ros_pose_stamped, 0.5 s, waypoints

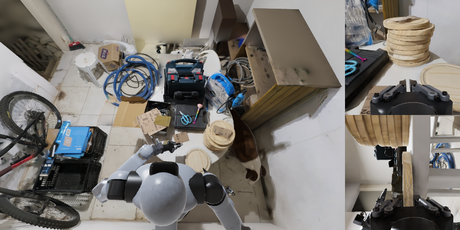R 114 -285 10, 84 54 0, 0 0 -100, 19. L 288 -111 101, 27 -87 -41, -96 -30 1, 8. Camera 26 -18 1247, 41 -1 -91, 1 -100 2
right_pose: {position: {x: 0.1138, y: -0.2847, z: 0.0100}, orientation: {x: -0.622, y: 0.339, z: -0.337, w: 0.620}}
right_gripper: {position: 0.0192}
left_pose: {position: {x: 0.2875, y: -0.1105, z: 0.1010}, orientation: {x: 0.678, y: -0.497, z: 0.434, w: 0.324}}
left_gripper: {position: 0.0076}

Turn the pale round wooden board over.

right_pose: {position: {x: 0.2010, y: -0.2168, z: 0.1345}, orientation: {x: -0.757, y: 0.122, z: -0.412, w: 0.492}}
right_gripper: {position: 0.0000}
left_pose: {position: {x: 0.3274, y: 0.0229, z: 0.1799}, orientation: {x: 0.706, y: -0.401, z: 0.510, w: 0.284}}
left_gripper: {position: 0.0082}
